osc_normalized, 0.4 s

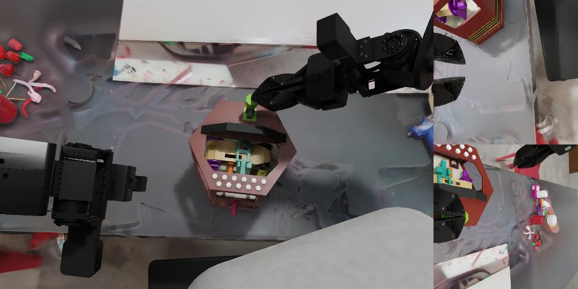R 445 -34 288, 12 76 -64, 99 -16 0, 0. L 310 214 224, 20 -5 -98, 17 99 -1, 18. Camera 151 56 914, 31 -2 -95, -5 -100 0

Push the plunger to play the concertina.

[-0.001, 0.003, -0.126, -0.003, 0.002, -0.001, 1.00, 0.000, 0.000, 0.000, 0.000, 0.000, 0.000, 0.62]
